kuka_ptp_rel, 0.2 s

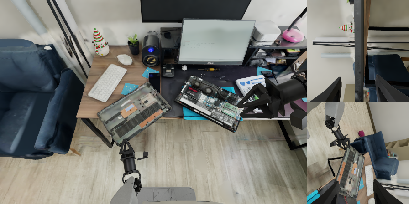R joints 1 -62 3 121 -23 47 79, 370 -207 391, -21 85 -49, 31 53 79, 45. L joints -28 10 -17 -86 -69 27 -42, 383 208 -2, 97 24 5, 5 0 -100, 45. Torso joints -205. Camera 161 61 795, 51 0 -86, 0 -100 0

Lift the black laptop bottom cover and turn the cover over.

R: GRIP(45.4)
L: PTP_REL {A1 0.57, A2 -0.11, A3 0.03, A4 0.32, A5 0.12, A6 -0.15, A7 0.32}
L: GRIP(36.1)
